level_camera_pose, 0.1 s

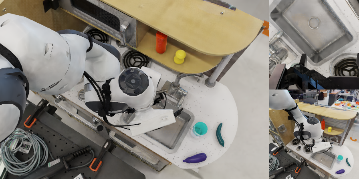R 31 940 280, 10 99 9, -94 12 -31, 88. Camera 1078, 0 94 35, 100 0 0
R508735320510599509406512469088

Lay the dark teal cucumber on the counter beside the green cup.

R502732321510599510405512471088
